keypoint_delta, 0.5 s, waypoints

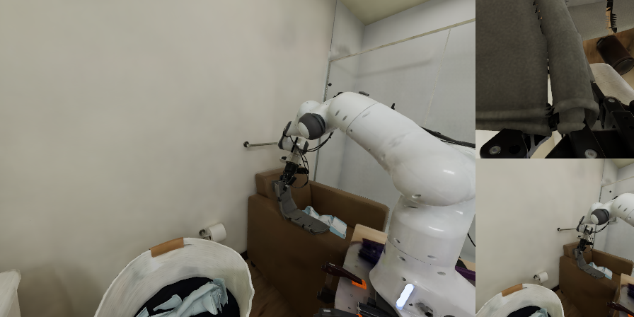R 297 402 925, -38 83 -41, 39 -25 -88, 23. Camera 446, 0 22 98, 100 -1 0

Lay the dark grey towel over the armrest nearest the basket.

R468568538519494467505505509
